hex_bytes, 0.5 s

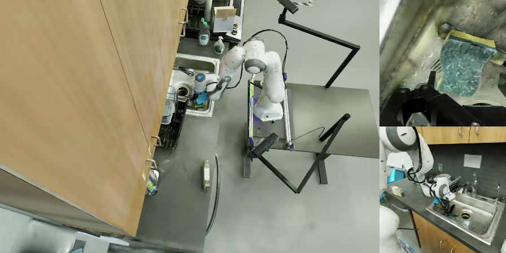R 73 1782 1137, -1 99 15, -90 5 -42, 81. Camera 1856, 1 89 45, 100 -1 0

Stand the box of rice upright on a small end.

9F87DB51C79B9F38AD1A1
